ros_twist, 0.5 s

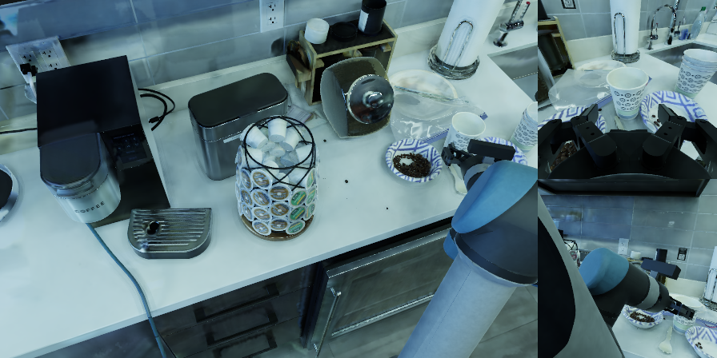R 655 -212 118, 86 -28 -43, -31 -95 0, 85. Camera -23 344 982, 58 -4 -81, -6 -100 0

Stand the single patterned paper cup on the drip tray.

twist: {linear: {x: 0.093, y: -0.034, z: -0.054}, angular: {x: 0.00, y: 0.00, z: 0.00}}
gripper: {position: 0.085}
